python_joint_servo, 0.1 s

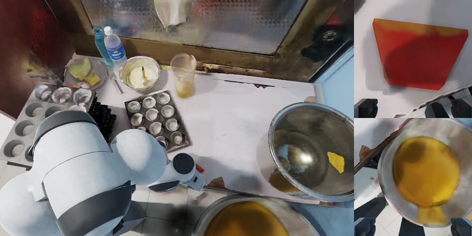R joints 0 -38 1 -159 0 121 45, 330 -216 316, 0 -2 -100, 1 -100 2, 78. L joints -7 20 -2 -155 12 176 5, 376 141 34, 0 0 -100, 34 -94 0, 78. Camera 274 45 966, 26 33 -91, 79 -62 0
right.servo_j([-0.001, -0.665, 0.019, -2.771, -0.005, 2.106, 0.789])
right.gripper.move(0.078)
left.servo_j([-0.115, 0.352, -0.043, -2.714, 0.210, 3.063, 0.079])
left.gripper.move(0.078)

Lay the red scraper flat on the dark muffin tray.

left.servo_j([-0.119, 0.361, -0.039, -2.709, 0.214, 3.069, 0.069])
